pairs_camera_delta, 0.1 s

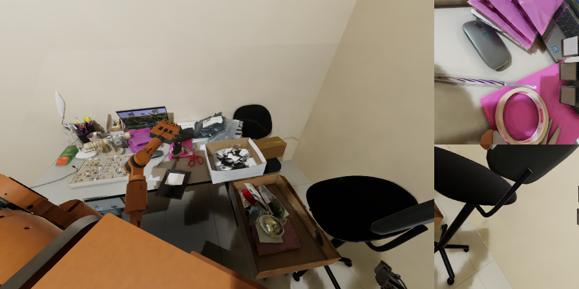R 535 395 418, 31 3 95, -69 -69 24, 114, tips -129 -30 147, -226 -162 111, -204 -195 108, -176 -221 95. L -273 25 913, -22 85 47, -62 -49 61, 98, tips -130 46 139, -190 157 122, -166 187 119, -138 211 108. Base. Head 22 38. Camera 644, -1 -79 -62

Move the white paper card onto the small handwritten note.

R: position x=+0 y=+0 z=+0 rotation rx=+0.0 ry=+0.1 rz=+0.0 thumb thumb_x=+0 thumb_y=+0 thumb_z=+0 middle middle_x=+0 middle_y=+0 middle_z=+0 ring ring_x=+0 ring_y=+0 ring_z=+0 | L: position x=+0 y=-10 z=-10 rotation rx=+0.2 ry=+0.0 rz=+0.0 grip=-1 thumb thumb_x=+0 thumb_y=+0 thumb_z=+0 index index_x=+0 index_y=+0 index_z=+0 middle middle_x=+0 middle_y=+0 middle_z=+0 ring ring_x=+0 ring_y=+0 ring_z=+0 | base forward=+0 left=+0 turn_left=+0.0 | head pan=-0.1 tilt=-0.1
